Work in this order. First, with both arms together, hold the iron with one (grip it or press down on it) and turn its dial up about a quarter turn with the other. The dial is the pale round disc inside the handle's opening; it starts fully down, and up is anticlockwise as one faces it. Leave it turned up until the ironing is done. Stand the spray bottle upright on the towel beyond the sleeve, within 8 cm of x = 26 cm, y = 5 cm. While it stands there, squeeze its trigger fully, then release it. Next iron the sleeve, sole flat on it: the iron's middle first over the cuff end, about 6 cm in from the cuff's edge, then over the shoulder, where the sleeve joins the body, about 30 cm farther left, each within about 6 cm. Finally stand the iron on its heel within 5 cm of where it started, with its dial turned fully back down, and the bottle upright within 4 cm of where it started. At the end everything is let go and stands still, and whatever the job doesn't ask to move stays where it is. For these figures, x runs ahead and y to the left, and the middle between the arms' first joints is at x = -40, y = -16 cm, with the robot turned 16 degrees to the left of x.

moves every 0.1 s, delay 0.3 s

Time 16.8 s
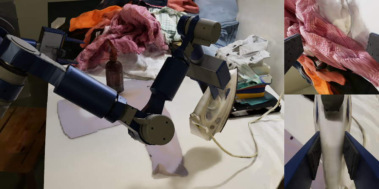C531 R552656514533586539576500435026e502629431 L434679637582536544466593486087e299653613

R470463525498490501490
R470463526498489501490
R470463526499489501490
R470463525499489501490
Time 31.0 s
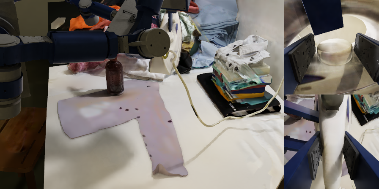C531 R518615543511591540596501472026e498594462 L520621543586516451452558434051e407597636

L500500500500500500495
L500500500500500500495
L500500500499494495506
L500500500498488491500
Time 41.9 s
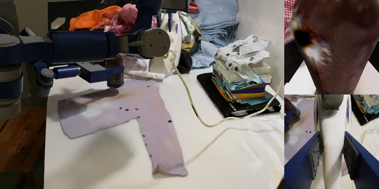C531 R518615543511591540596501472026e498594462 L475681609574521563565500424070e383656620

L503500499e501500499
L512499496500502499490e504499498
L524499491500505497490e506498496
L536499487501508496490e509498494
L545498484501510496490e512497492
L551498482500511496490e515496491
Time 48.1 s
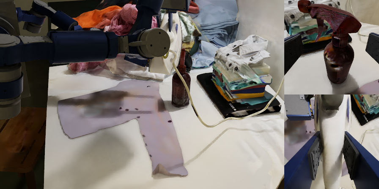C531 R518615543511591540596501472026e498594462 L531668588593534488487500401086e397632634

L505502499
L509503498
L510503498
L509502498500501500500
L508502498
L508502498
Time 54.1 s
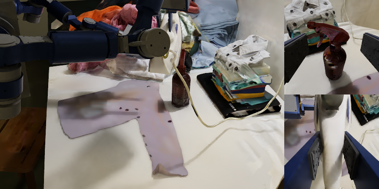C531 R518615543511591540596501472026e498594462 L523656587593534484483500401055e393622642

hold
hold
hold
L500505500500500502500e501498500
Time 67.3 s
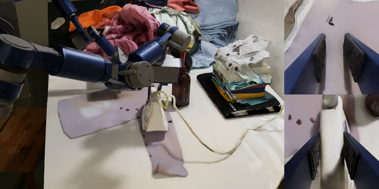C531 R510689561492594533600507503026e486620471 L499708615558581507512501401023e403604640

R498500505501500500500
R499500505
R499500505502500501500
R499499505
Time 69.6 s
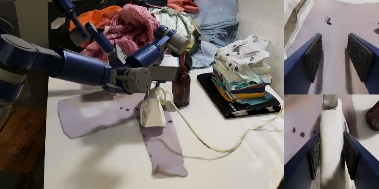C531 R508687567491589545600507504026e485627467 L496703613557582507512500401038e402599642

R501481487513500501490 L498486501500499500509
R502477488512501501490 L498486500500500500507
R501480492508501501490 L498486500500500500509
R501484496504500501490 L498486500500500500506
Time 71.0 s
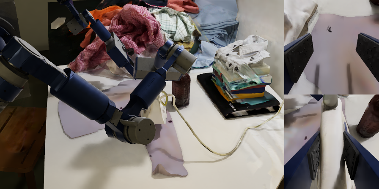C531 R509673559491574567600509505026e488642448 L495693613557582507512500401058e400591643

R509430485505512497490e505490506
R510431480505513497490e505490506
R510439477505514498490e505490506
R507453479505512498490e504492504
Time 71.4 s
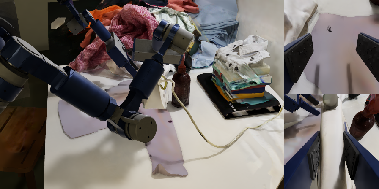C531 R511652556499571571600507494026e490640449 L495693613557582507512500401058e400591643

R505472486503508498490e502495502
R502490495501503499490e501498501
hold
hold
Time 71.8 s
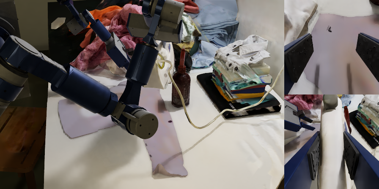C531 R515628547515565574597505475026e491637451 L495693613557582507512500401058e400591643

hold
hold
hold
hold
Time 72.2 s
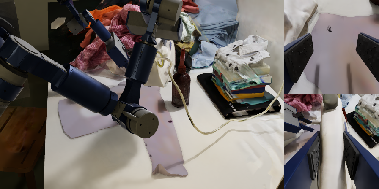C531 R515628547516565574597505475026e492636451 L495693613557582507512500401058e400591643

hold
hold
hold
hold
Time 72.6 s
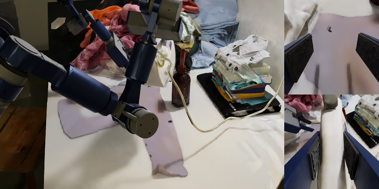C531 R515628547516565574597505475026e492636451 L495693613557582507512500401058e400591643

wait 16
L499500499502501500500e501500499
L498499497507504500500e505497495
L498496495514509499500e511493490
L500491492521513498500e516490484
L503484489526515496500e520488478
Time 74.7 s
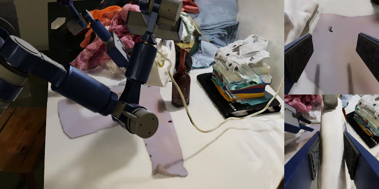C531 R515628547516565574597505475026e491636451 L494693613557582509510504401058e402590642

L506475483529518493500e523486473
L509465475531521489500e523485470
L511456465530522485500e522484467
L510451453527523483500e521484465
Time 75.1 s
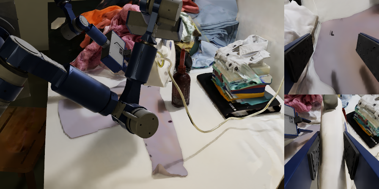C531 R515628547516565574597505475026e491636451 L494688610563574522493534406058e408586635

L505448444523524482500e518484464
L498449438519525481500e515485465
L492452437514523482500e513488467
L487459441510521484500e510490470
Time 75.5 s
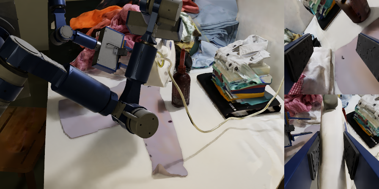C531 R515628547516565574597505475026e492636451 L498670594585547524479571433058e416580622

L484466449507518487500e508492474
L485476461504513490500e506495480
L490486477502508494500e503498488
L496495490501503498500e501499495
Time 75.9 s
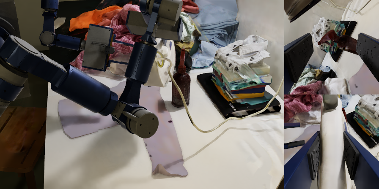C531 R515628547516565574597505475026e492636451 L493649567598520499482588457058e421575609

L499498498
hold
hold
hold
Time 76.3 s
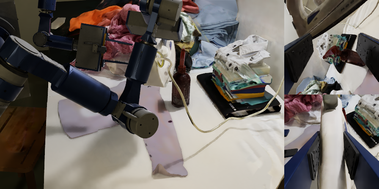C531 R515628547516565574597505475026e492636451 L491646561599515493483590459058e423574605

L503498492495501498500e502507499
L511493477484500494500e506523498
L519486464470498489500e509543495
L521482462461496487500e509556492
L518481471459494488500e505557491
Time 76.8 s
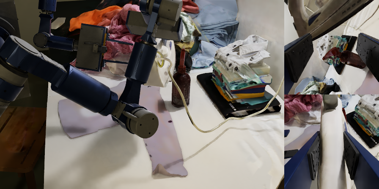C531 R515628547516565574597505475026e492636451 L492645559599512492486587454058e423577604

L513485484464493490500e501550490
L507492494477494494500e500533492
L501499498491498498500e500514496
hold
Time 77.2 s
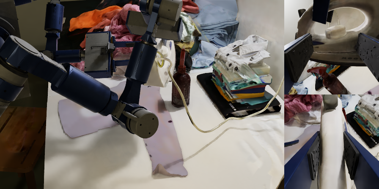C531 R515628547516565574597505475026e492636451 L501636546599489500505546411058e426597601

hold
hold
hold
L506500498499496499500
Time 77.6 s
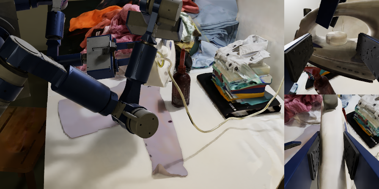C531 R515628547516565574597505475026e492636451 L502636545599487503508539408058e426604598

L512500497499493498500
L512500495499493498500
L512501495499493498500
L511501495499493498500
L510500498500495498500
L510499500
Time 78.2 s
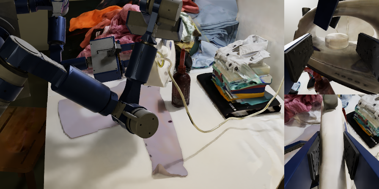C531 R515628547516565574597505475026e492636451 L507635544598484514519537409058e426607593

L510499501500498499500
L509498502
L508499501500498500500
L507499501500498499500
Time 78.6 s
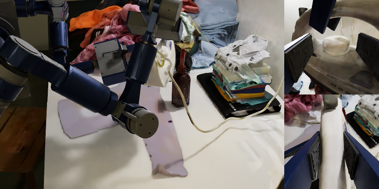C531 R515628547516565574597505475026e492636451 L511634544596481520525536410058e426610588

L504499500
L504500500
L505499501
L505499501
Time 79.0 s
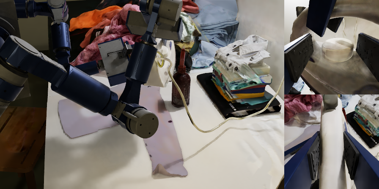C531 R515628547516565574597505475026e491636451 L514634545596480522528536411058e426610586

L505500501
L503500501500500500495
L500500500500500500495
L500500500500500500492
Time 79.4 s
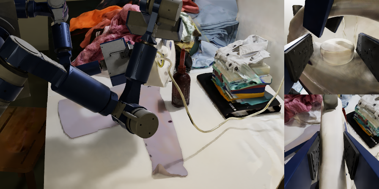C531 R515628547516565574597505475026e491636451 L516634545596480522528536411058e426610586

L500500500500500500492
L500500500500500500492
L500500500500500500492
L500499500500500500492
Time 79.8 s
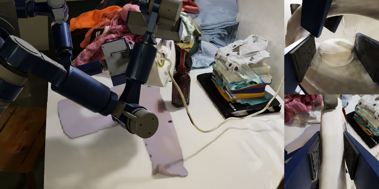C531 R515628547516565574597505475026e491636451 L516634545596481521527535410049e426610586

L500500500500500500495
L500500500500500500495
L500500500500507503506
L500500500501513506500
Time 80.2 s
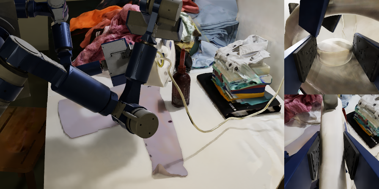C531 R515628547516565574597506475026e491636451 L516634544596481521527535410047e426609587

L501498502502515507500
L501498501502516507500
L501498501502516506500
L500498502501516506500
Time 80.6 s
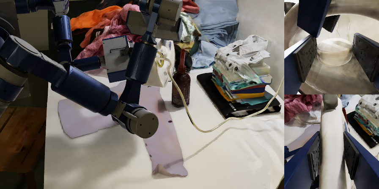C531 R514628547515565574597506475026e491636451 L516634544599486509514538408047e426604594

L500498502501516507500
L501498502501516507500
L501498502501515507500
L500498502501515507500
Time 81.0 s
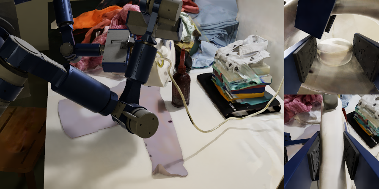C531 R514628547516565574597505475026e491636451 L516635544598498481484541410047e422591611

L500498502501516506500
L501499502500516507500
L501499502500510505500
L500499502500505503500
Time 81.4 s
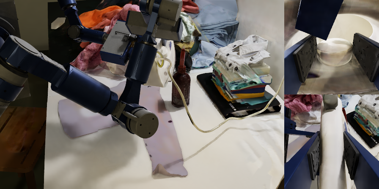C531 R515628547516565574597506475026e491636451 L516635544591509459459540418047e416583622

L500500500500502501518
L500500500499500500518
L500500500500500500507
hold
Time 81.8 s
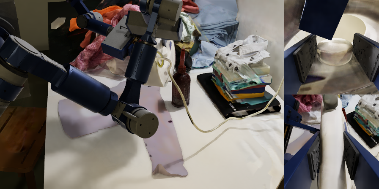C531 R515628547516565574597505475026e491636451 L516635544585513449448538423052e413582628

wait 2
L500500500499493497500
L500500500499486494500
L501501501498484494500
L500501500498484494500
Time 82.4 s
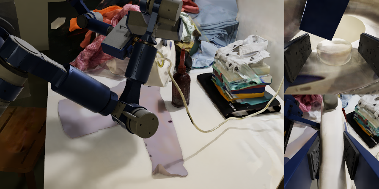C531 R515628547516565575597505475026e491636451 L516634544587511453452539421064e414583626

L500501500498484494500
L499502499498484494500
L499502498498484493500
L499502498498484493500
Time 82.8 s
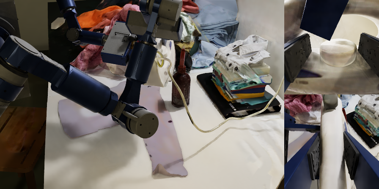C531 R515628547516565574597505475026e491636451 L517634545597501475477541412064e420588615

L499502498498485494500
L499502498498485494500
L499501498498487495500
L499501498499489496500
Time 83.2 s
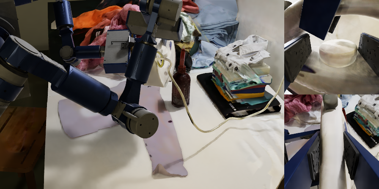C531 R515628547516565574597505475026e491636451 L517634545600490499503539408064e425598602

L499501499499490496500
L499501498499490496500
L499501498499495497495
L499501498500499499495
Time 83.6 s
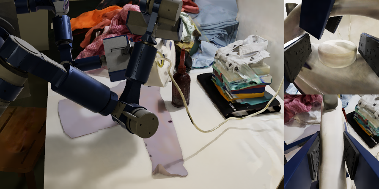C531 R515628547516565574597505475026e491636451 L517634545597483517522537410064e427606590

L500501500500500500492
L500501500500500500492
L500500500500500500492
L500500500500500500492
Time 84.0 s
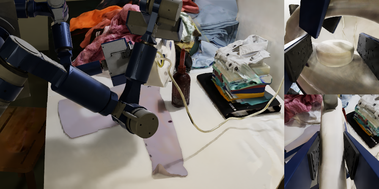C531 R515628547516565574597505475026e491636451 L516634544596481521527535410057e426610585

L500500500500500500492
L500500500500500500492
L500500500500500500495
L500500500500500500495
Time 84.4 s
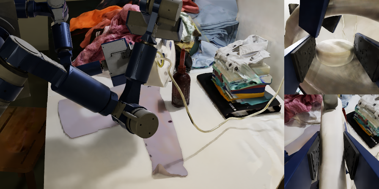C531 R515628547516565574597505475026e491636451 L516634544596481521527536411050e426610585

L500500500501507503506
L500500500501515506500
L501498502502517507500
L501498502502517507500
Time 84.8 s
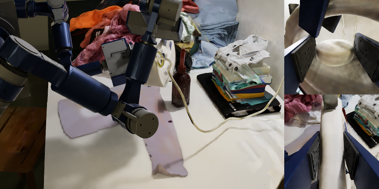C531 R514628547515565574597506475026e491636451 L516634544597483518523536410050e426607589

L501498501501517507500
L501498502501516507500
L500498502501516507500
L500499502501517508500
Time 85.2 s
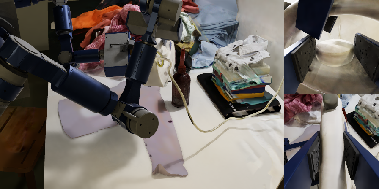C531 R515628547516565574597505475026e491636451 L516634544600492495499540408050e425597603

L501499502501517508500
L501498502501517507500
L500499502500517507500
L500499502501516508500
